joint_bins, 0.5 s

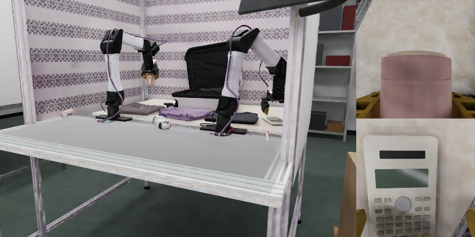R joints -38 99 64 -41 -14 -64, 303 -484 49, 31 5 -95, 46 -88 10, 93. L joints -5 85 75 -47 -16 -22, 381 303 197, 55 22 -80, 33 -94 -3, 50. Camera -1213 -687 312, 88 44 -20, 45 -89 0

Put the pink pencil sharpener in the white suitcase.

127 128 129 127 128 127 254 111 150 148 135 134 139 106
